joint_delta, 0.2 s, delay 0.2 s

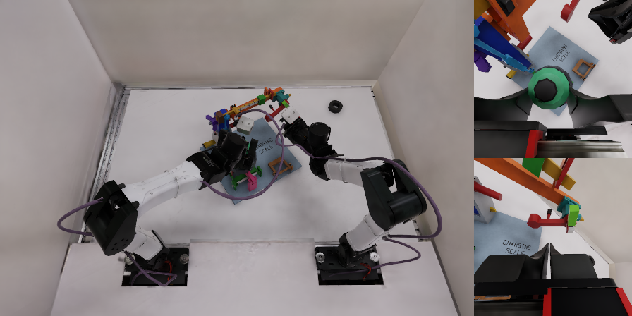R joints 20 93 41 41 -9 -30, 436 -132 151, 85 49 -18, 51 -73 45, 2. L joints -48 84 58 -11 -21 -15, 311 35 159, 77 -32 -56, -38 -93 1, 68. Camera -169 41 950, 50 1 -87, -1 -100 -1

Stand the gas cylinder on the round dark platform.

R500500500500500500499 L499505493514501501459
